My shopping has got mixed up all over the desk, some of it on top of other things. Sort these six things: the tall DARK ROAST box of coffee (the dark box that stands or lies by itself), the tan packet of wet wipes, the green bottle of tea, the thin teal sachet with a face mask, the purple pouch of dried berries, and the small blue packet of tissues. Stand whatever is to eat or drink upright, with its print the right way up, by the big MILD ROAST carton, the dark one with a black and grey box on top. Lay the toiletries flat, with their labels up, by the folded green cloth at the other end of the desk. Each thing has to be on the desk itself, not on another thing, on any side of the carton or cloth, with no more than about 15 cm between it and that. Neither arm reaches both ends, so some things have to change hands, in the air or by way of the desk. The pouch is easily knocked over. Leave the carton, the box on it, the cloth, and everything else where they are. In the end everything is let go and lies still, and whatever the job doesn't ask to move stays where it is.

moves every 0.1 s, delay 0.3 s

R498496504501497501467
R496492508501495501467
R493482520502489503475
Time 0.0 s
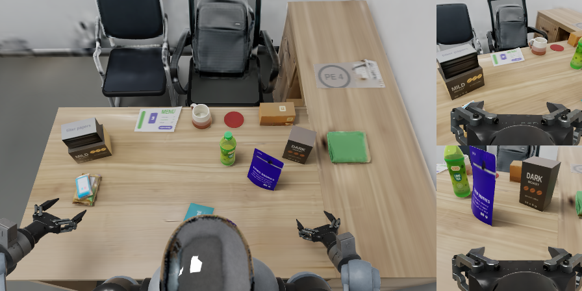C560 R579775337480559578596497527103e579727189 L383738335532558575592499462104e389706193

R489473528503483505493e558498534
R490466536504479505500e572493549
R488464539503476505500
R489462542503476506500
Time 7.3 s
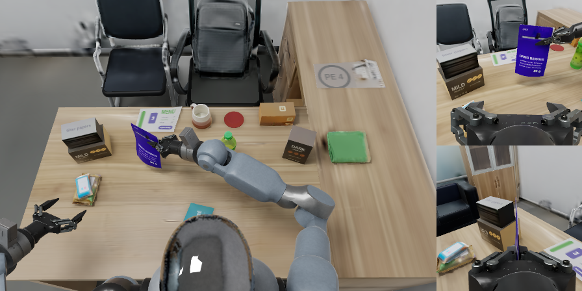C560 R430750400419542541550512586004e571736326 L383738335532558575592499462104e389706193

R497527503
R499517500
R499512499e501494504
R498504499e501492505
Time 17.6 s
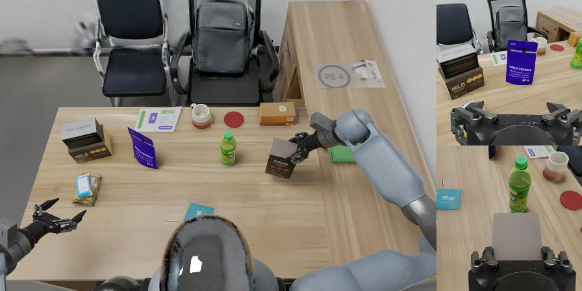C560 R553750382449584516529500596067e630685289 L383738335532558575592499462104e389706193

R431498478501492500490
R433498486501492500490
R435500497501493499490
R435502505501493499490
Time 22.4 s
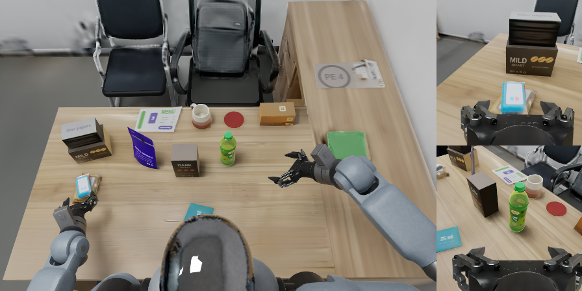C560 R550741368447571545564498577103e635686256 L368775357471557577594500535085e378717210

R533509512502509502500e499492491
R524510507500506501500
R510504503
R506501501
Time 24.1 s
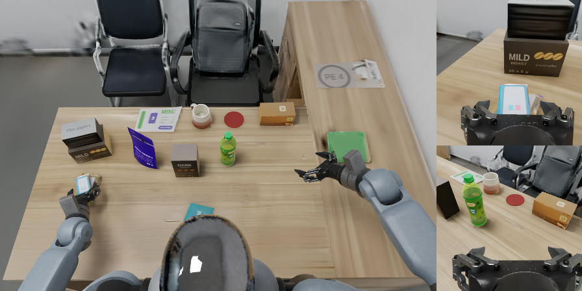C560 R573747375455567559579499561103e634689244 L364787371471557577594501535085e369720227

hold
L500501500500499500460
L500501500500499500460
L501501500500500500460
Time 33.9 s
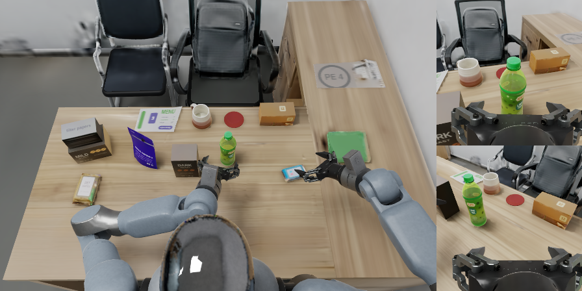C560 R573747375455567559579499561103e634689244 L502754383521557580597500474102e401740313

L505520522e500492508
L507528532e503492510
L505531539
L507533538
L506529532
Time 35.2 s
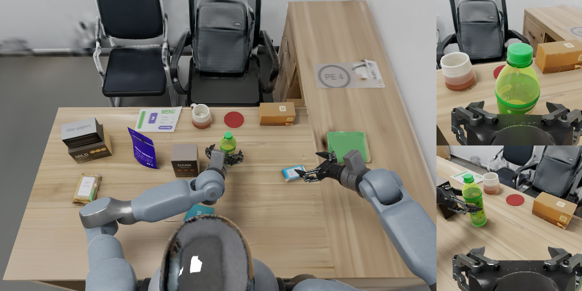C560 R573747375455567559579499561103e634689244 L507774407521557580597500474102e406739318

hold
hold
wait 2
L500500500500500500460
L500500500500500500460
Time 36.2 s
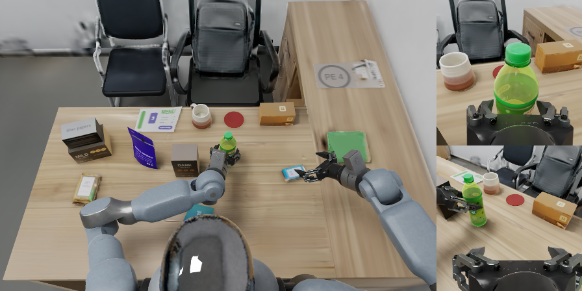C560 R573747375455567559579499561103e634689244 L508774407521557579597500474068e407739318

L500500500499500500460
L500500500500500500460
hold
hold
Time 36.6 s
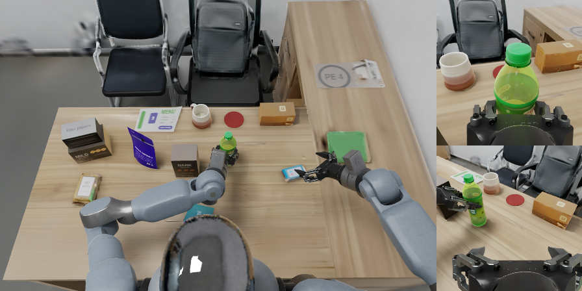C560 R573747375455567559579499561103e634689244 L508774407521557579597500474059e407738318

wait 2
L500493500
L500486500
L500467501
L500451502
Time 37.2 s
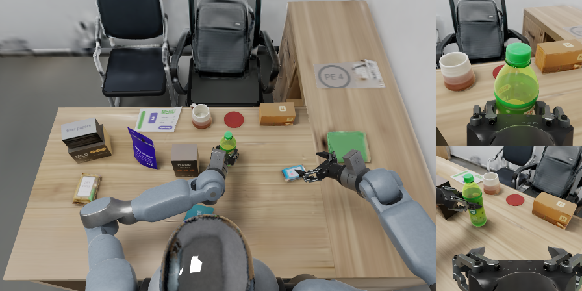C560 R573747375455567559579499561103e634689244 L508774407521557579597500474059e407738319

L493436501
L485433498
L472433498e475465508
L466437496e468460504
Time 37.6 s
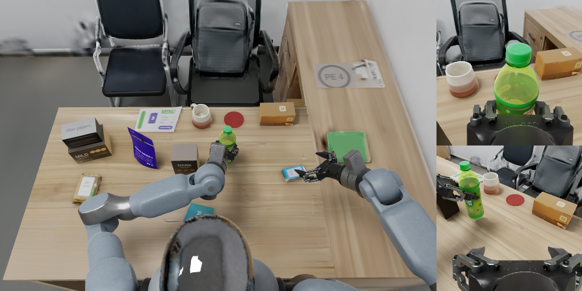C560 R573747375455567559579499561103e634689244 L507762406521559578597500474059e406734321

L461437496
L463439494
L459443494
L455446493e460456482
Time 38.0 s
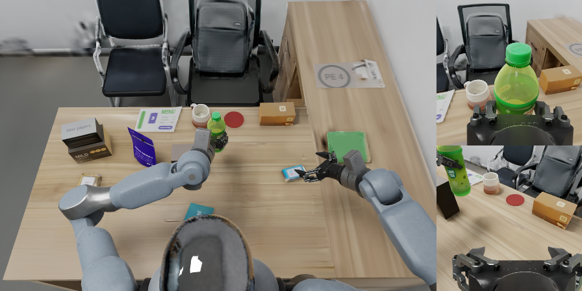C560 R573747375455567559579499561103e634689244 L495738404521559578597500474059e396722323

L448453492e454455471
L444457492
L440471490
L437480490
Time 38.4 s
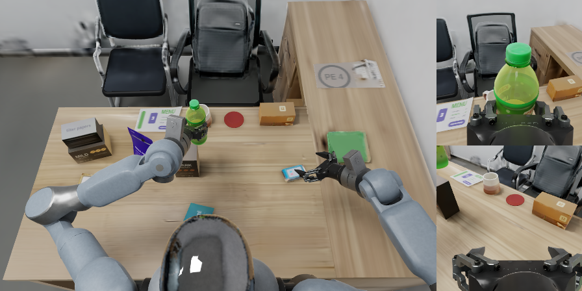C560 R573747375455567559579499561103e634689244 L478718401522558578596499474059e382708316

L435496489e459468424
L435505489e467465418
L437519489
L441528489
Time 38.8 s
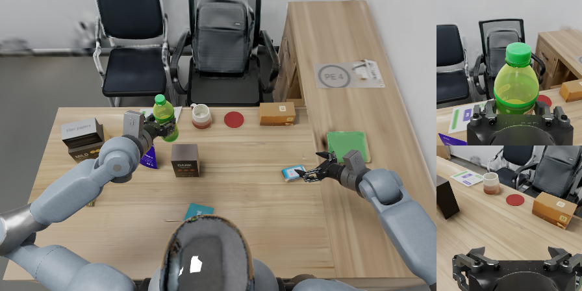C560 R573747375455567559579499561103e634689244 L453708396522557579596500473059e365697294

L448540489
L451546490
L456552491
L458555492
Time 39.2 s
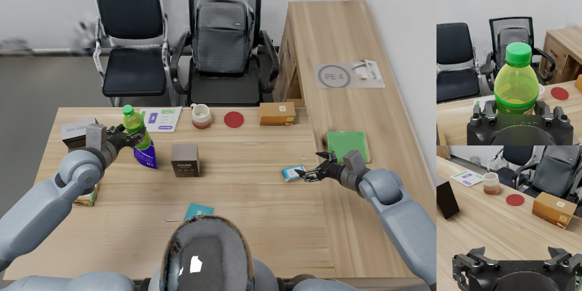C560 R573747375455567559579499561103e634689244 L429716392522556580596500473059e356687263

L461557492
L460557493e502483493
L464555494e501486501
L466553494
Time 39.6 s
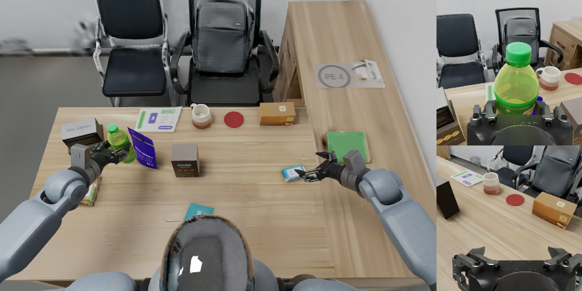C560 R573747375455567559579499561103e634689244 L413737389522556579596500473059e357681249

L476548495
L485543498
L494534499
L496527500
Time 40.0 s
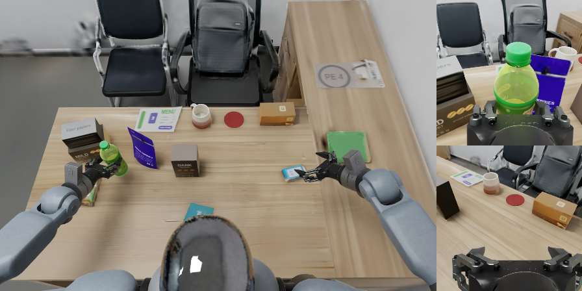C560 R573747375455567559579499561103e634689244 L400759386522557579596500474059e357678249

L497517501
L497510501
L497503501
hold
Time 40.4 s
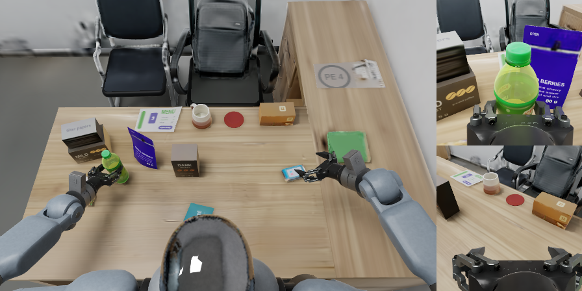C560 R573747375455567559579499561103e634689244 L398772386522557579596500474059e356681253

hold
hold
R494503498500499500460 L499499501500500500537
R488506496500497500460 L500500500500500500537
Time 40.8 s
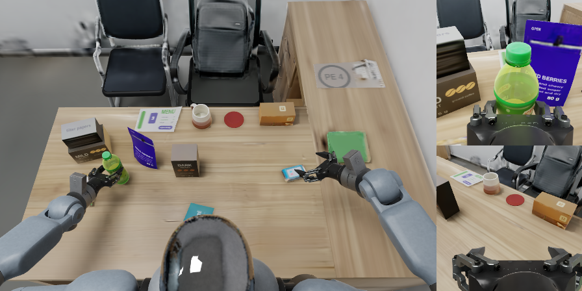C560 R573747375455567559579499561103e634689244 L397774386522557579596500474059e356682254

R471514490500493500460 L500500500500500500532
R459519487500490500476 L500501499500500500513
R447525482500488501488 L499496494
R442528480500487501495 L497491488
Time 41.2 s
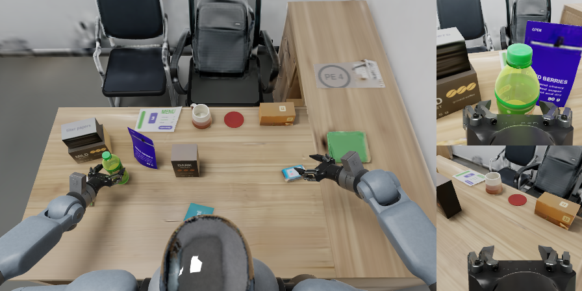C560 R570748375453566559578499563068e634689245 L397774386521557579597500474087e356681254

R439531477500486501500 L494478475
R440530478500485501500 L493467464
R441530477500486501500 L492462460
R441529478500486501500 L494462460
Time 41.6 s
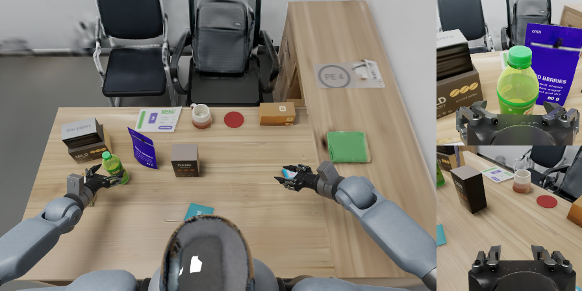C560 R550758368444565551566499575051e635686254 L396771382521557579597500474094e357677250

R440530476499486501500e493511550 L496473471e517465473
R442530478500486500500e490519550 L499483482e512476486
R443531477499487501500 L502494491
R443529479500486501500 L501498498
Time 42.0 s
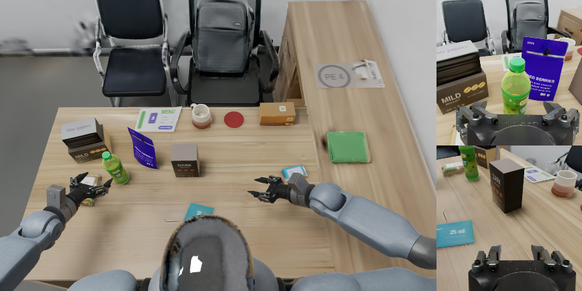C560 R525769360433563539550498587051e634683274 L391756367521557580597501474094e363663234

R451525482500488501500
R459522485499491501500e482523534
R473515491500494501500e487520520
R483510494500496500500
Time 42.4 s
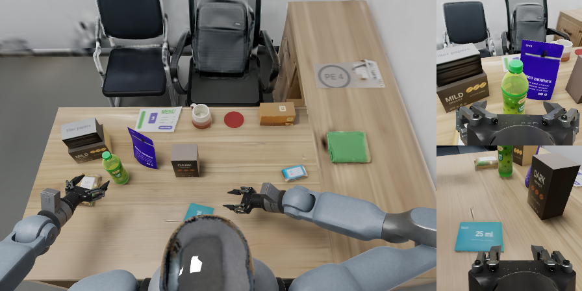C560 R502781352426563526532498595051e628691294 L391753364521557579597501474094e366657231

R493505499
R497501500
hold
hold
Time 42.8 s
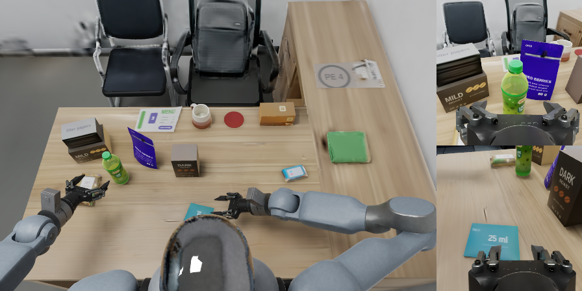C560 R492786348424562520524499597051e623697303 L391753364521557579597500474094e366657231

hold
R495504501
R492508502
R484516504
R478521507
R477521506
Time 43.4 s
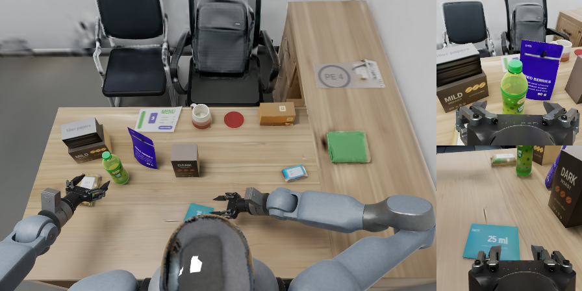C560 R491787348424562519524499597051e621698305 L391753364521557579597500474094e366658231

R482518506
R488512504e490514507
R493508503e495511502
R497505501
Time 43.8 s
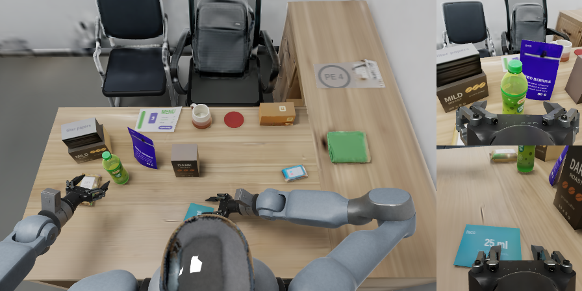C560 R483795350424562519524499597051e615703312 L391753364521557579597500474094e366658231

R500504500
R501503499
R501503499
R501503499
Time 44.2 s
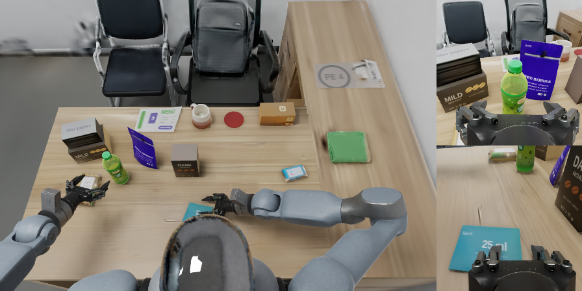C560 R480797352424562520524499597051e613707314 L391753364521557579597500474094e366658231

R501503499
R501502499
R501502499
R501501499500500500460
R501500499500500500460
R502501500500500500461
R502502499499500499478
R502501499499500499492
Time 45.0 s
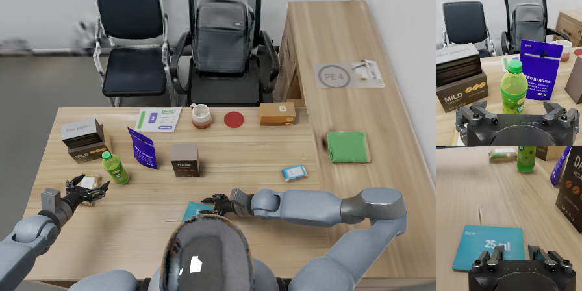C560 R479797352424561520524499597031e613707314 L391753364521557579597500474094e366658231

R501501499500500500492
R501501499500500500492
hold
hold
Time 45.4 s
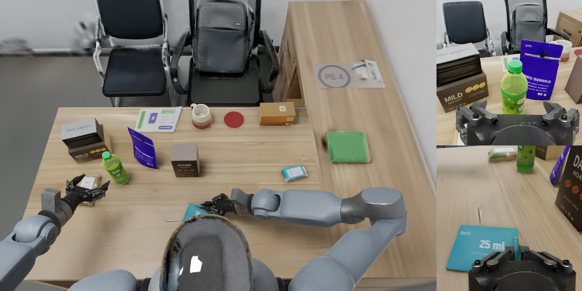C560 R480797352424562519524499597009e613707314 L391753364521557579597500474094e366658231

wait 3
R500494500
R500487500
R499470501
R497454503
R501441510502503502492
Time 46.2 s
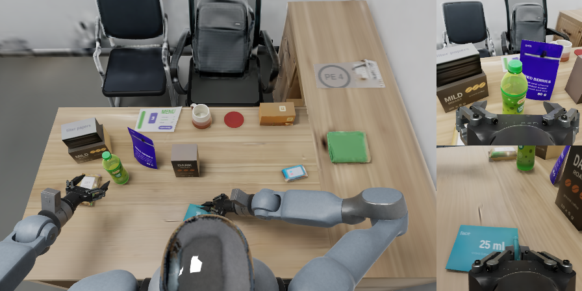C560 R480797351425563519524499597009e614706313 L391753364521557579597500474094e366658231

R508437514502505502492e519486478
R518443524502510502492e521489472
R526452530501514502492
R534468537502517501492
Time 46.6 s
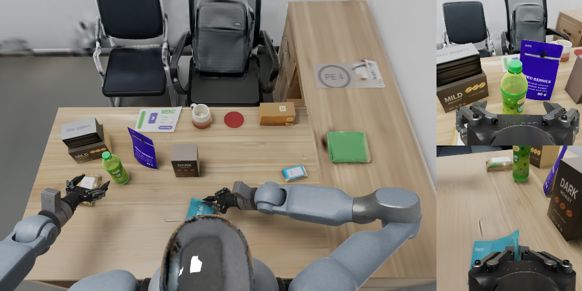C560 R483781353426564521527500596009e618699309 L391753364521557579597500474094e366658231

R538477542503518501492
R541488541502519501492
R542491543502520501492
R543494544502520501492
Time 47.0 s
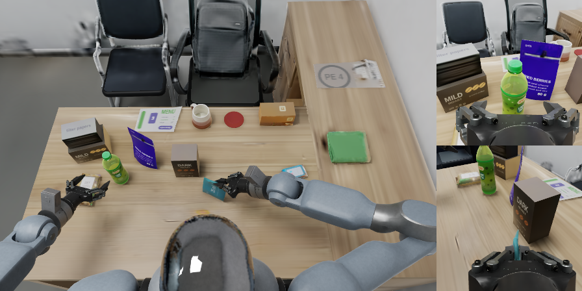C560 R496766366432563537548500588009e626695299 L391753364521557579597500474094e366658231

R543494545502520501492
R544495544501520501492e502507493
R544495544502520501492e501509496
R544496544502520501492
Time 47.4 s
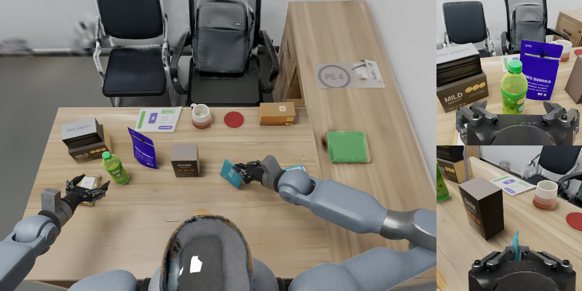C560 R515765382446563555571499571009e629694292 L391753364521557579597500474094e366658231

R544495544501520500492
R544497543502518500492
R545499541502516501492
R550507535501512501492
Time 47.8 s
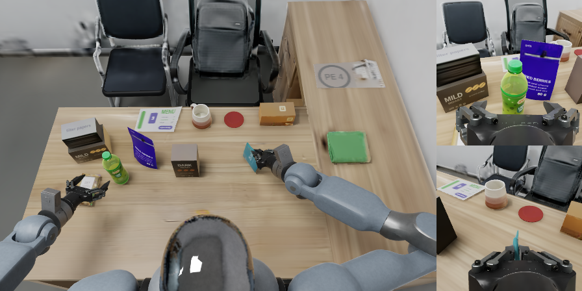C560 R534765399464563569588499547009e629696291 L391753364521557579597500474094e366658231

R551511531502508500492e501509494
R555518524502505500492e503509489
R555524519501503501492
R554529517
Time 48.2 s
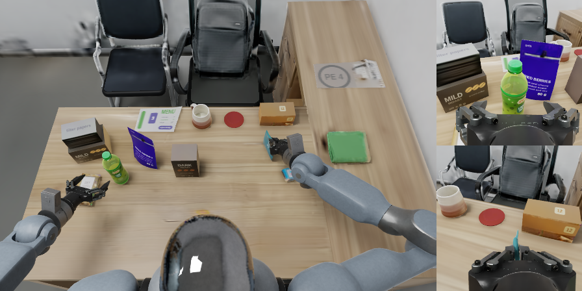C560 R553768413478563575596499530009e628697292 L391753364521557579597500474094e366658231

R550532517
R541534513
R533533513
R523528510e494517505
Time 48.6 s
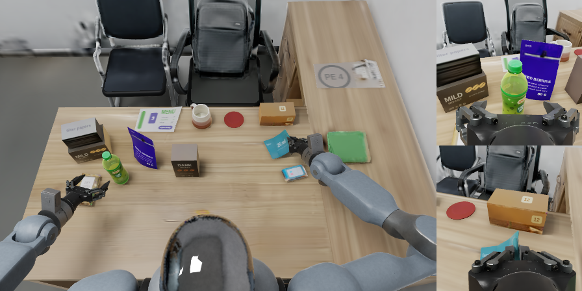C560 R574780420479562575596499527009e629700289 L391753364521557579597500474094e366658231

R518523509e495517503
R511513507
R506506506
R502499506
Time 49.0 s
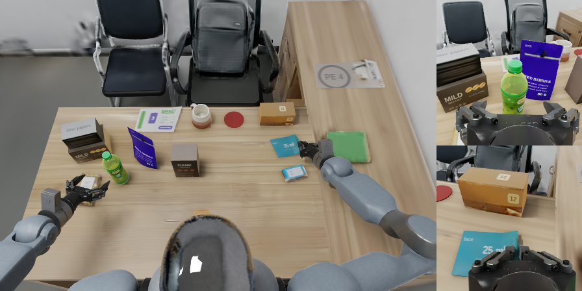C560 R586794423480563575596499526009e628704290 L391753364521557579597500474094e366658231

R499498504
R498498503
R498498503
R498498503
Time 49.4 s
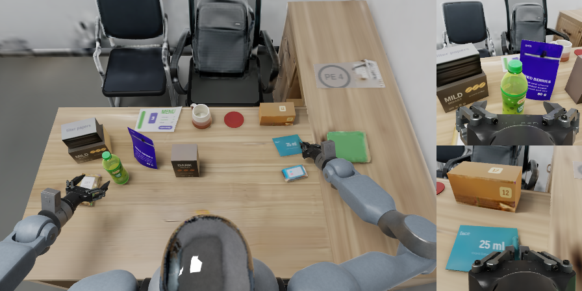C560 R589797424480562576597499526009e627707291 L391753364521557579597500474094e366658231

R498498503
R498498502
R498498501
R499499501
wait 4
R500499500500500500532 L495505499499499501509
R500499500500500500532 L491509498497498501509
R500500500500500500526 L477522496494496502506
R500500500500500500509 L467530496492494502500
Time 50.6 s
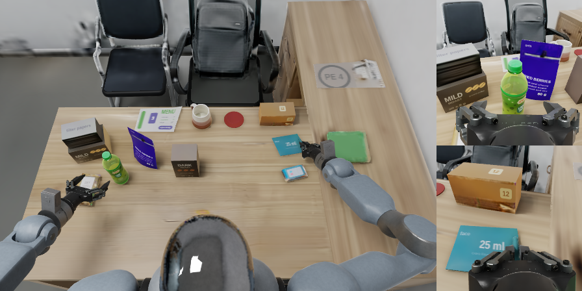C560 R589797424480562576597499526012e627707291 L391753364521557579597500474095e365658231

R500495498 L458540494489492502500
R500490497 L453544493488491503500
R503477494 L456539493490492503500
R504465492 L462533494491493502500e494505517
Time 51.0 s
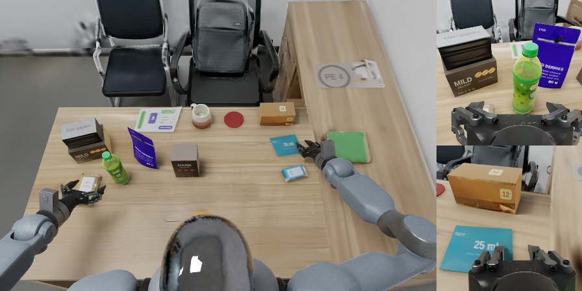C560 R588796424480562576597499526040e627706290 L383763363516565574598500480102e364659234

R503459492 L473522496494495501500e496503514
R501460492 L482513498496497501500
R500471494 L491506498
R501481497 L496501500
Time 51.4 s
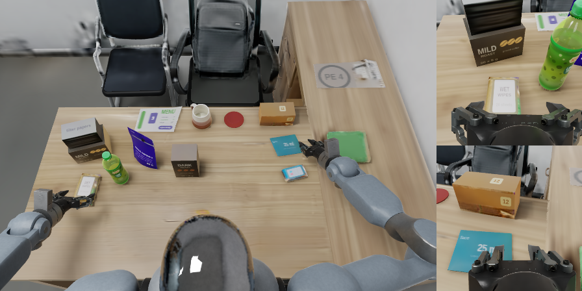C560 R590787421480562576597499526040e629702286 L368778360507575566599500489102e361663241

R499491498 L498500500
R501495500 L498500500
R501498501 L498500500
R502498501 L498500500
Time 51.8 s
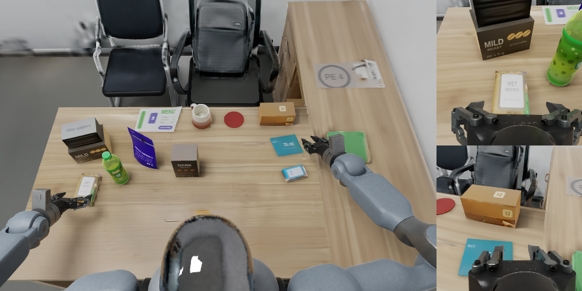C560 R590778419480562576597499526040e632698282 L365780360506577564600500491102e361663242

R502498501
R502498501
R502498501
hold
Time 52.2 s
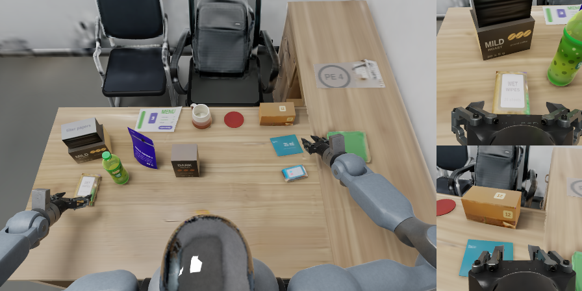C560 R589777419480562576597499526040e632697281 L365780360506577564600500491102e361663242

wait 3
L500506504
L500511508
L501523516
L500531523
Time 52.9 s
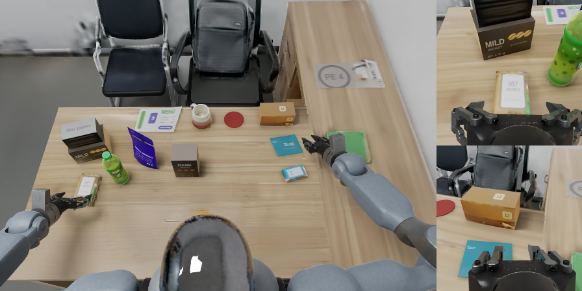C560 R590777419480562576597499526040e632697281 L365781360505577564600500492102e360665243

L501531522
L498526519
L497517513
L498510508
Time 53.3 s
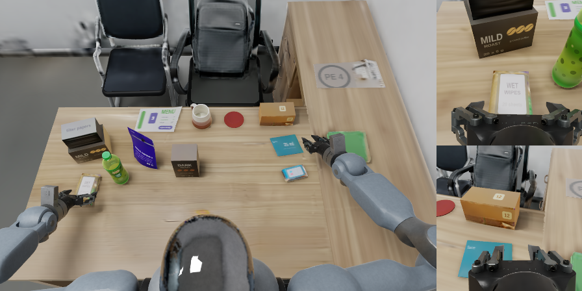C560 R590777419480562576597499526040e632697281 L366791367506577564600500491102e358673249

L497504504
L499502501
hold
hold
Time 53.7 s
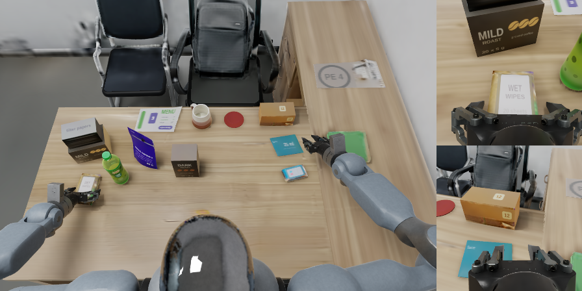C560 R590777419480562576597499526040e632697281 L365797372506577564600500492102e356680254

hold
L500500500501500500460
L500500500501500500460
L500501499500500500460
L500500499500500500460
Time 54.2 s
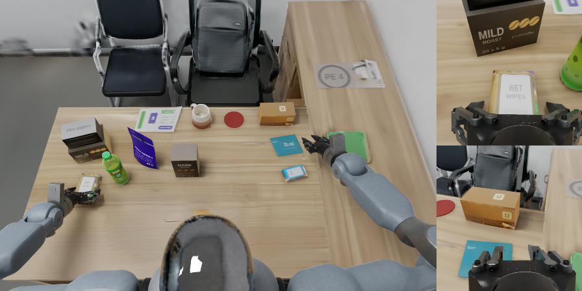C560 R590777419480562576597499526040e632697281 L365797372505577564600500492098e356680255

L500501499499500500460
L500501499499500500460
L501501499500500500460
L501501499
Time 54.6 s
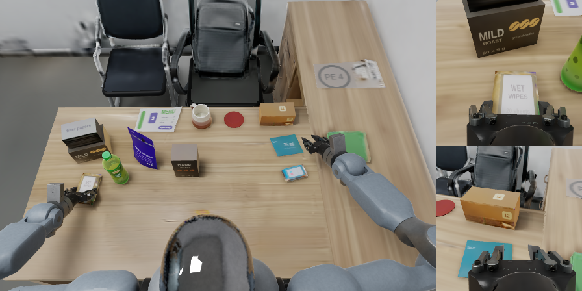C560 R590777419480562576597499526040e632697281 L365797372505576564600500492069e356680255

L500501499
L500500499
L500500499
L500493500
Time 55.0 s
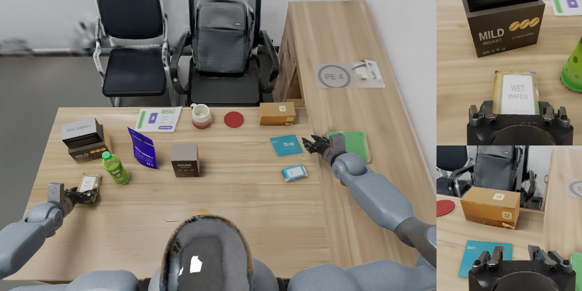C560 R590777419480562576597499526040e632697281 L365797372505576564600500492069e356680255

L500487500
L500467502
L501449505
L501434507
L504430507
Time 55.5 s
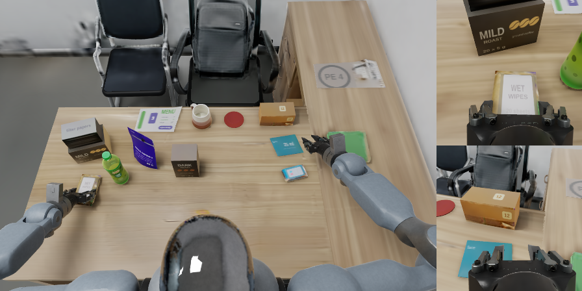C560 R590777419480562576597499526040e632697281 L365795370505578563600500492069e357678253

L507427508
L511427509502503500490e511469485
L519429511502505500490e510469491
L522433512502506501490
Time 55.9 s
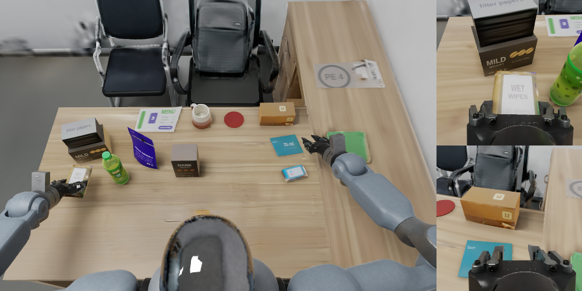C560 R590777419480562576597499526040e632697281 L365771371505578563600500492069e359668244

L534440514502509500490
L540443518502511500490e504485507
L550453522502513500490e501487518
L555465521501515501490
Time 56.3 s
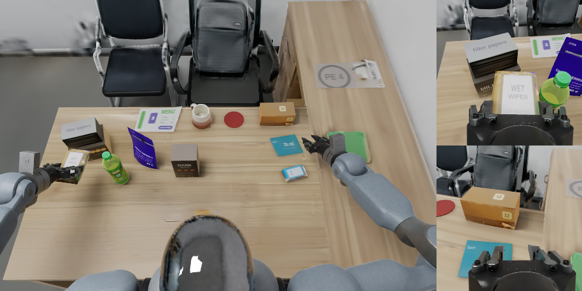C560 R590777419480562576597499526040e632697281 L373744374509578562599500485069e362659240

L562475520501516500490
L563478520501516500490e504481535
L566485516500517499490e507477537
L566489514501517500490
